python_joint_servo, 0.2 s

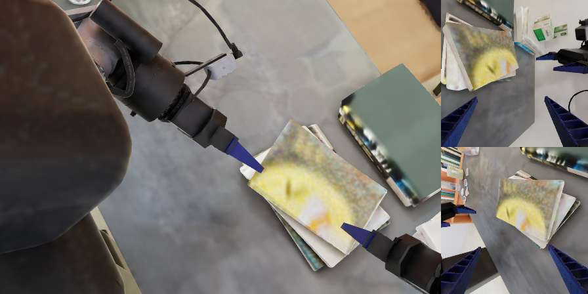R joints -52 -48 25 -54 -102 96 -117, 394 -192 160, -14 73 -67, 47 -55 -69, 103. L joints 5 26 -19 -135 46 57 45, 301 5 165, 48 -71 -51, 3 -57 82, 103. Camera 142 -196 975, 16 28 -95, 87 -50 0
right.servo_j([-0.906, -0.833, 0.433, -0.948, -1.779, 1.683, -2.046])
right.gripper.move(0.103)
left.servo_j([0.087, 0.455, -0.337, -2.350, 0.806, 1.000, 0.789])
left.gripper.move(0.103)

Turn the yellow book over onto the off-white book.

finish()
